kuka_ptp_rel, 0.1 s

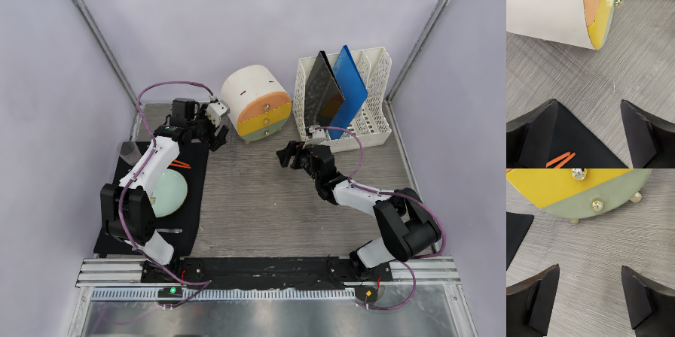R joints 28 86 38 33 1 24, 379 -89 138, 86 44 -27, 33 -86 -38, 68. L joints -13 94 78 -24 25 30, 428 154 189, 58 -56 -59, -76 -63 -14, 69. Camera -160 8 963, 50 3 -87, 0 -100 -3

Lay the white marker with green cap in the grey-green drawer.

R: PTP_REL {A1 -0.06, A2 0.21, A3 -0.17, A4 0.41, A5 -0.12, A6 -0.06}
R: GRIP(69.8)
L: GRIP(69.8)
